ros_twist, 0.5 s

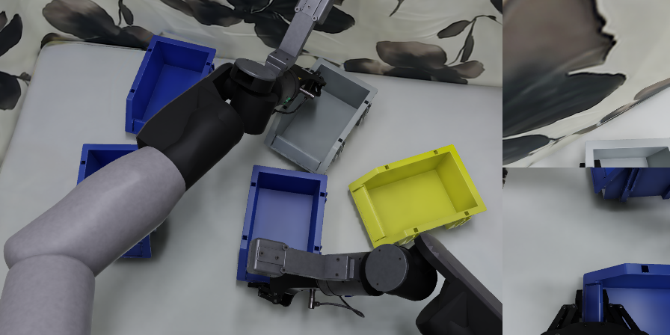R 292 54 32, 10 68 -73, 99 -14 1, 22. L 648 -42 72, 57 -42 -70, -56 -83 4, 10. Camera 147 63 850, 38 0 -93, 1 -100 0

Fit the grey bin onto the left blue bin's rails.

right_twist: {linear: {x: 0.000, y: 0.000, z: 0.000}, angular: {x: 0.00, y: 0.00, z: 0.00}}
right_gripper: {position: 0.000}
left_twist: {linear: {x: -0.006, y: 0.000, z: 0.029}, angular: {x: 0.00, y: 0.01, z: -0.01}}
left_gripper: {position: 0.000}
